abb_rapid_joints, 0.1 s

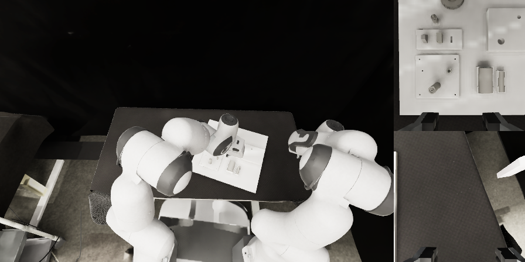R joints -33 5 5 -143 -1 147 34, 419 -468 158, 0 0 -100, -28 -96 0, 53. L joints -27 10 -9 -135 2 145 24, 415 -47 159, 0 0 -100, -28 -96 0, 41. Camera -145 49 1152, 57 4 -82, 7 -100 1
T_ROB_R: MoveAbsJ [-32.7,5.0,4.8,-142.6,-1.0,147.3,34.5], vmax, fine, tool0;
T_ROB_R: g_MoveTo 53.4;
T_ROB_L: MoveAbsJ [-26.9,9.8,-8.6,-135.3,2.2,145.1,23.9], vmax, fine, tool0;
T_ROB_L: g_MoveTo 41.1;

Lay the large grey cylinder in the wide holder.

Stop;
